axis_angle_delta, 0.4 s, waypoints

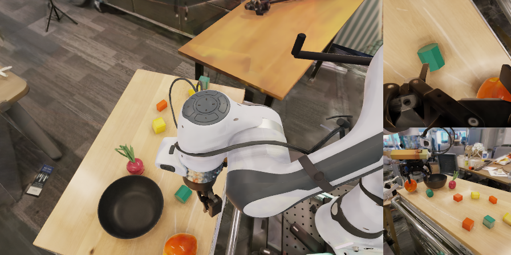R 433 92 94, 3 0 -100, -74 68 -2, 88. Camera 384 329 722, 15 -57 -81, -97 -26 0

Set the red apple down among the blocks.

position: 1.1 12.7 0.6; rotation: -0.03 0.07 1.00 18.9; gripper: 8.8
